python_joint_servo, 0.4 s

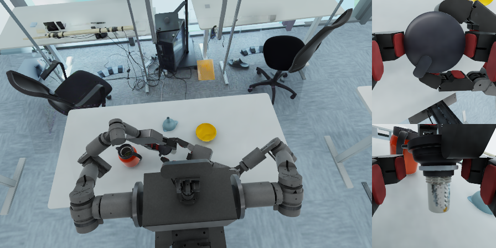R joints -47 70 140 98 104 56 106, 396 110 138, 47 87 -16, 87 -42 26, 95. L joints -133 -76 141 -119 -54 100 -67, 403 112 157, 10 -44 -89, -24 -88 41, 84. Camera -165 2 1395, 51 -2 -86, -7 -100 -2
right.servo_j([-0.819, 1.230, 2.436, 1.717, 1.813, 0.970, 1.856])
right.gripper.move(0.095)
left.servo_j([-2.328, -1.328, 2.467, -2.085, -0.946, 1.745, -1.172])
left.gripper.move(0.084)

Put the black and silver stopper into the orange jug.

right.servo_j([-0.818, 1.204, 2.429, 1.742, 1.793, 0.984, 1.852])
right.gripper.move(0.106)
left.servo_j([-2.450, -1.307, 2.375, -2.095, -1.093, 1.847, -1.261])
left.gripper.move(0.066)
